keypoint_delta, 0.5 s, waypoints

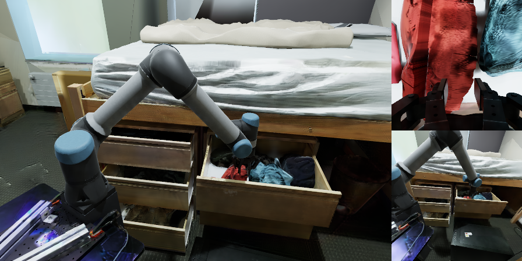R 239 730 927, -1 100 0, 98 0 -18, 32. Camera 1432, 0 48 88, 100 0 0

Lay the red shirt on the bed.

R501521502496500500505500499
